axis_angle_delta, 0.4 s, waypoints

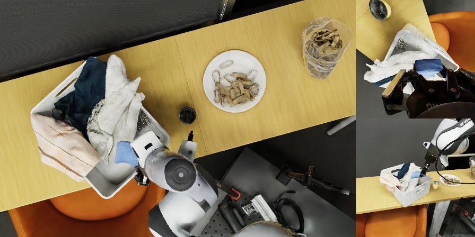R 617 -45 232, 32 15 -93, -43 90 0, 62. Camera 546 -154 1315, 5 -5 -100, -80 -60 -1

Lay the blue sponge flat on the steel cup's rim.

position: -5.5 -17.0 -0.1; rotation: -0.30 0.51 0.81 6.8; gripper: 2.2
